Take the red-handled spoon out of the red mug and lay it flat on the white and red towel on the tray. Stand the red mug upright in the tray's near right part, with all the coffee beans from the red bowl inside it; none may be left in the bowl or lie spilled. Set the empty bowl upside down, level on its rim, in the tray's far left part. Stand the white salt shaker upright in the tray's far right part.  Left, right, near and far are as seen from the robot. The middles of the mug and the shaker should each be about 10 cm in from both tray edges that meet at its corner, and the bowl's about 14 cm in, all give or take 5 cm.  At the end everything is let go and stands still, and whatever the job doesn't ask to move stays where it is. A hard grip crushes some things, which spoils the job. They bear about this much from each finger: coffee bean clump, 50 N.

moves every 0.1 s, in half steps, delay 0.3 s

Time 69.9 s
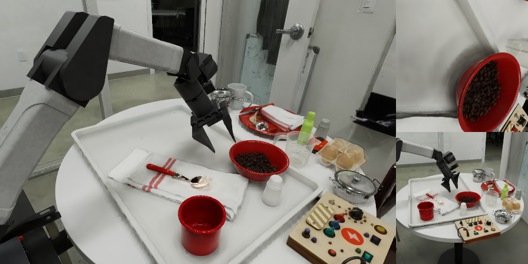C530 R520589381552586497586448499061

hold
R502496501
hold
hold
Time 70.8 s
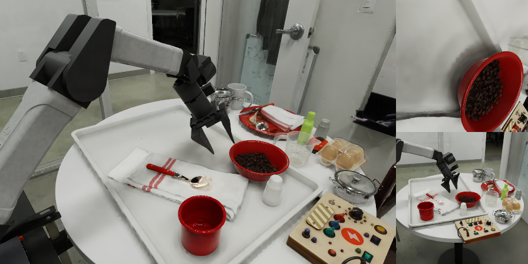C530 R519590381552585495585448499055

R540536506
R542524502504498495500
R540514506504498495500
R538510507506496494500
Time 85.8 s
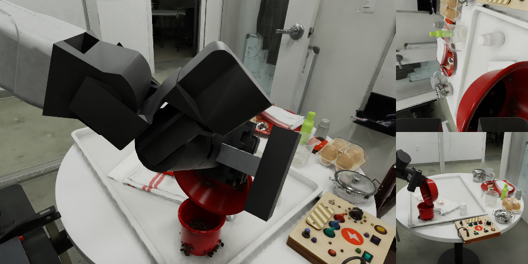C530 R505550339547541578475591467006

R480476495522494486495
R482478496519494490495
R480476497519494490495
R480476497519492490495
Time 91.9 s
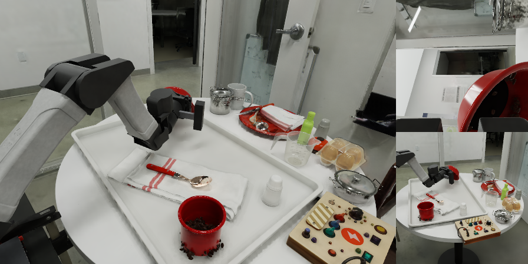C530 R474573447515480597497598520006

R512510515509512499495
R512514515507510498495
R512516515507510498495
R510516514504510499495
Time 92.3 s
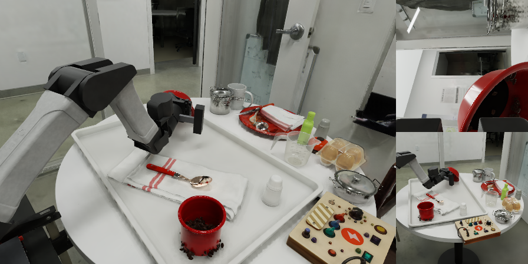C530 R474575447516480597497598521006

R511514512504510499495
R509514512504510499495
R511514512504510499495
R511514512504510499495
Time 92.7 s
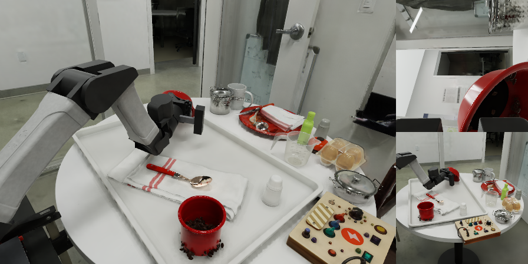C530 R475575448516479596497598522006

R509512510502510501495
R504510506499508502495
R502508505
R503508503
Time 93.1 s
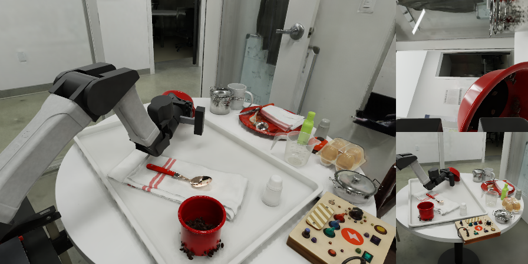C530 R475576449518476595498597524006

R502508501
R502508501
R502508501
R502508501
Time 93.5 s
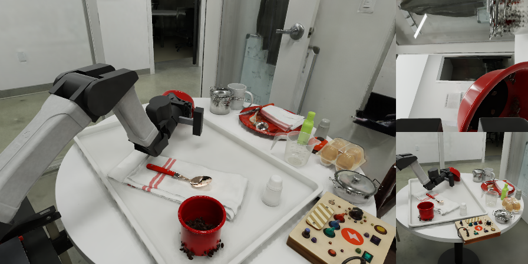C530 R475576449520476595499597525006

R502508501
R502508501
R500506500
R500506500
R500508500
R500506500
R500506500
R500506500
R500506500
R500506500
R500506500
R500506500
R496506482496500501540
R490504463493500502540
R487504453489500502540
R487480451489500500540
R492440463497498497523
R496428469498498495513
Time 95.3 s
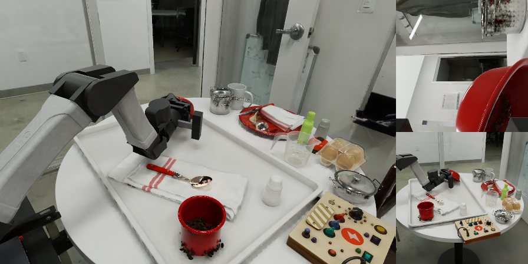C530 R474582447521482596496598519042

R492434476490498486500
R481448481482498479500
R470470483475498468500
R463488485473496463500
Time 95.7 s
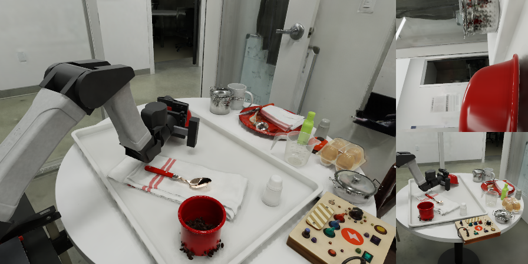C530 R473584443522491597493599510075

R460508486470496458500
R460520488468494457500
R466524488468492453500
R475520487470492451500
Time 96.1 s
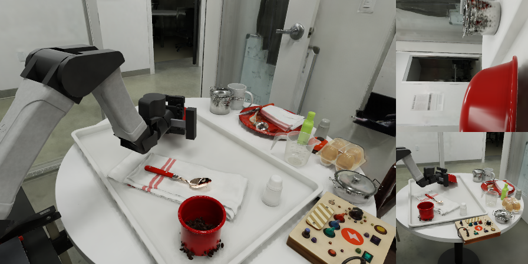C530 R469585440521503598507600495075

R480514485473490450500
R483508483475490449500
R483500481480490455500
R486492480484490461500
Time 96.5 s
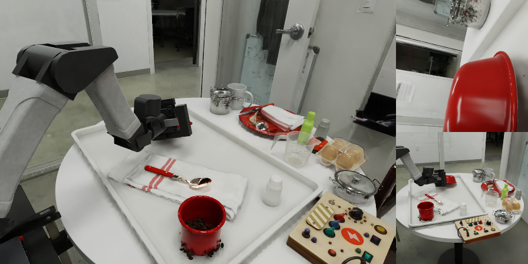C530 R465595439519516597524595480075

R490486475483494477500
R491482471481496489500
R493480466478502503500
R496476463476504513500
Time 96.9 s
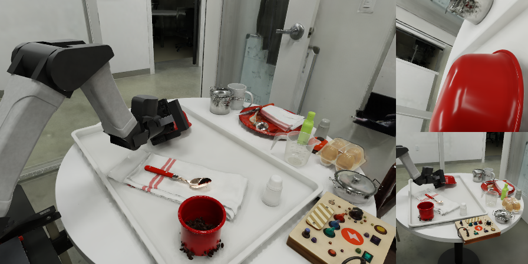C530 R463600437517523596542586471074

R498478457474506520500
R499480453474510527500
R495476447477512528500
R498474440480514527500
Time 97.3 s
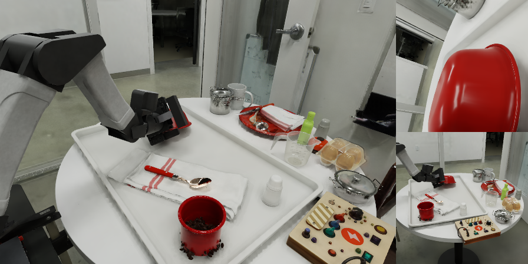C530 R462600434516536592540582461075

R498458434485514524500
R495444430488512521500
R492412438494510517500
R491384448497508514500
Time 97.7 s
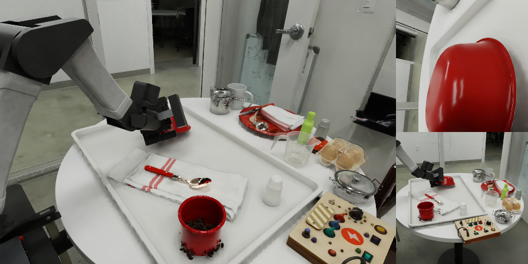C530 R461599427515549586529581449075

R491370459498506512500
R490374463494504511500
R492414474494504511500
R494448481497502509500
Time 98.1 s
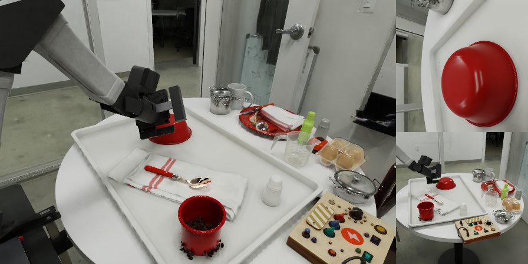C530 R460585420516553584523580445075

R494478481497502508500
R495488483497502508500
R498480489502502505500
R501476492505502504500
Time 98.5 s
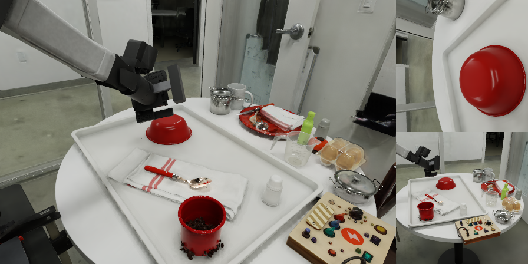C530 R460576419515555582521579443075

R499474496506502502500
R499474497506500502500
R494484498
R494494500
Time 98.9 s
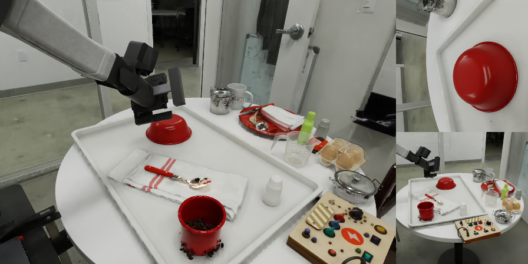C530 R460577417515557581519578441075

R496504501
R496506499
R498506499
R498506499
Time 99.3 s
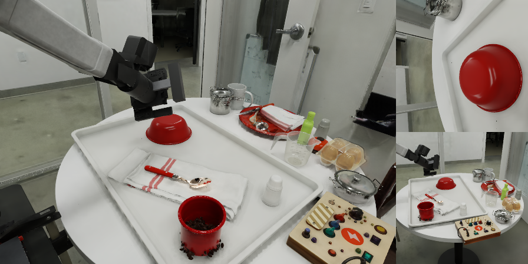C530 R460573417516555582519580443075

R498506499
R500506500
R500506500
R500506500
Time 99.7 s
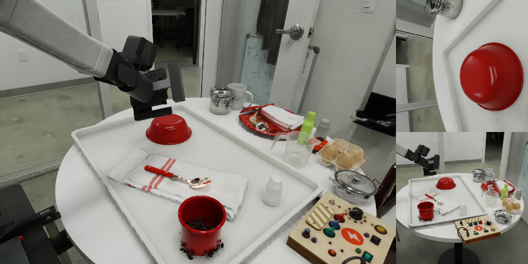C530 R460573417515555582519580443075

R500506500
R501506498
R500506500
R500506500
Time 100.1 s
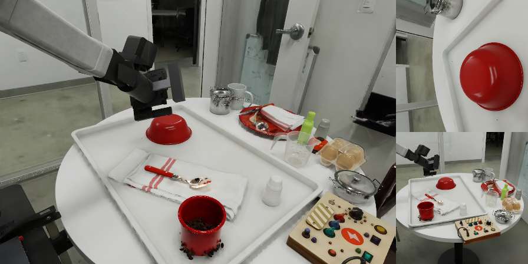C530 R460573417515555582519580443075

R500506500
R500506500
R501506498
R500504500
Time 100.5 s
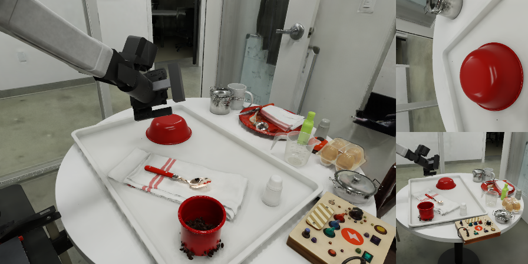C530 R460573417515555582519580443075

R500504500
R500504500
R500504500
R500504500
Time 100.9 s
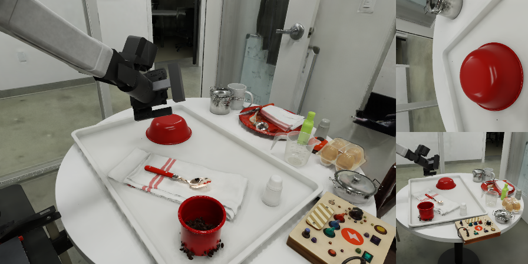C530 R460573417515555582519580443075

R500504500
R500504500
R500504500
R500504500
R500504500
done
